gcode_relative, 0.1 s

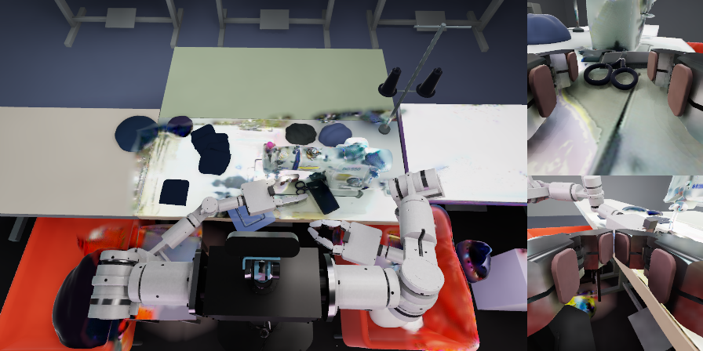R 289 -187 102, 36 92 -17, 93 -36 0, 17. L 516 -165 24, 32 -94 -13, -95 -33 1, 101. Camera -129 -10 1393, 46 2 -89, 2 -100 -1

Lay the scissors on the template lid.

T2 G91 G1 X0.6 Y0.5 Z-0.2 A0.0 B0.0 C0.0 S98.5
